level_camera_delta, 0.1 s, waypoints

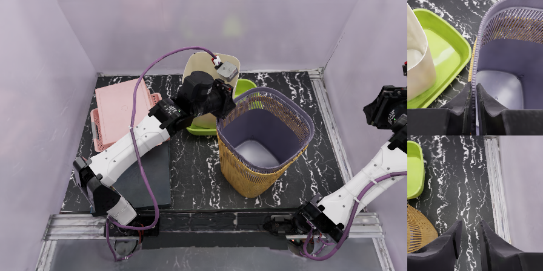R 435 531 397, 7 42 90, 100 0 -8, 22. L 78 619 484, 72 38 58, 67 -17 -72, 7. Camera 951, -2 86 51, 100 2 0

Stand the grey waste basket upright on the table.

R500500500500500500499 L500490500500498500493
